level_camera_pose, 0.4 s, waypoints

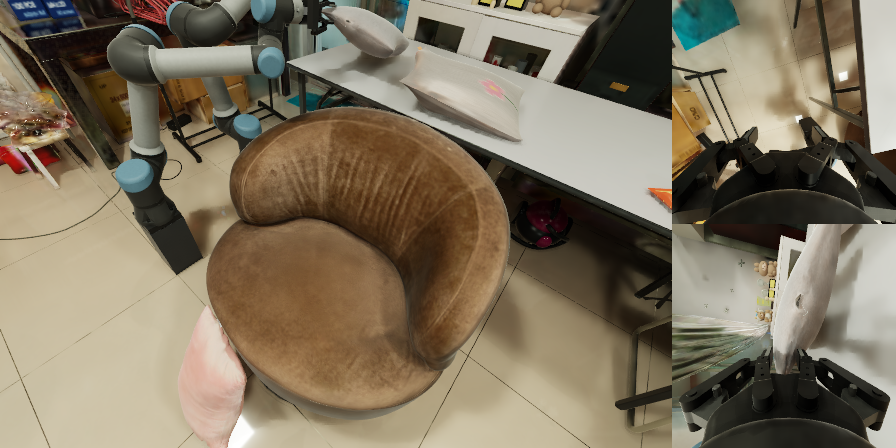R -2 265 1232, 71 16 69, -1 98 -21, 35. L -222 388 1577, -1 100 0, 54 1 -84, 85. Camera 1229, 5 74 67, 100 -6 0
R500566558571516569499598479035 L445597644499600500554501416085

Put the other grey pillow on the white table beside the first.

R500579560572506569508598483000
